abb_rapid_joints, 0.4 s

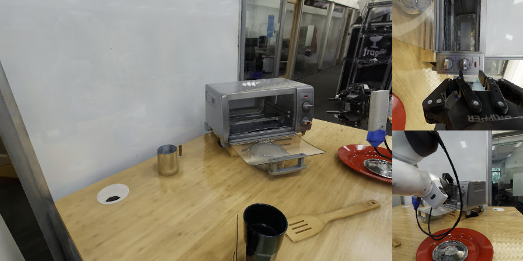R joints 13 12 -47 -143 147 123 -65, 561 -273 200, 97 -12 -21, 21 -6 98, 41. Camera 315 553 434, 70 -58 -41, -65 -76 -2
MoveAbsJ [13.1,11.8,-46.6,-143.1,147.4,122.8,-65.3], vmax, fine, tool0;
g_MoveTo 41.4;

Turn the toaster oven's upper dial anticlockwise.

MoveAbsJ [12.9,15.6,-45.5,-140.3,149.3,121.9,-64.3], vmax, fine, tool0;
g_MoveTo 41.5;
